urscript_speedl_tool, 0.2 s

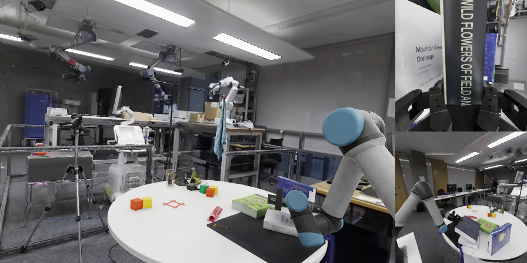R 491 379 1066, 37 36 86, 14 -93 33, 46. Camera 530, 0 6 100, 100 -7 0

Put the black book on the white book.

speedl(in_tool([-0.001, -0.055, 0.019, 0.00, 0.00, 0.00]), a=5)
rq_move(223)
